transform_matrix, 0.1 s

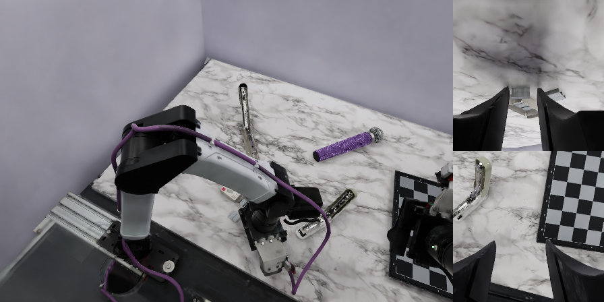R 234 -209 195, 71 20 -68, 27 -96 0, 59. L 203 87 16, 4 8 -100, -71 71 3, 33. Camera -111 -6 726, 54 29 -79, 47 -88 -1
right matrix: 0.652 0.272 0.708 0.234 0.188 -0.962 0.196 -0.209 0.735 0.005 -0.678 0.195; gripper: 0.059
left matrix: -0.706 -0.707 0.037 0.203 -0.704 0.707 0.075 0.087 -0.079 0.027 -0.996 0.016; gripper: 0.033

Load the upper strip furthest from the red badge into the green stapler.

right matrix: 0.651 0.272 0.708 0.235 0.187 -0.962 0.197 -0.209 0.735 0.005 -0.678 0.196; gripper: 0.060
left matrix: -0.706 -0.707 0.048 0.206 -0.704 0.707 0.058 0.082 -0.075 0.007 -0.997 0.015; gripper: 0.034
